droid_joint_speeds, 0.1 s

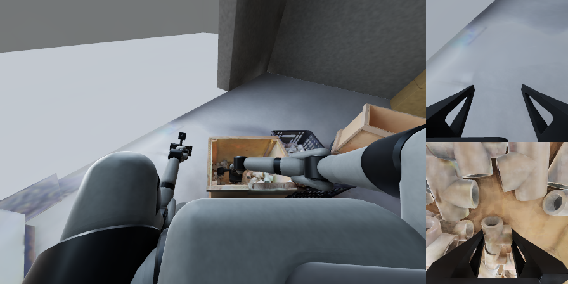R joints -34 19 -77 -76 -8 50 -38, 415 -70 27, 0 -1 -100, 100 -4 0, 46. L joints 6 14 0 -98 -1 39 -1, 593 272 122, 75 11 -65, -3 -98 -20, 89. Torso joints 15. Base. Camera 63 60 740, 69 0 -72, 0 -100 0

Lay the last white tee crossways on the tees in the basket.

[0.00, 0.04, -0.01, -0.07, 0.01, 0.01, 0.02, 0.62, 0.00, 0.00, 0.00, 0.00, 0.00, 0.00, 0.00, 0.01, 0.000, 0.000, 0.000, 0.00]
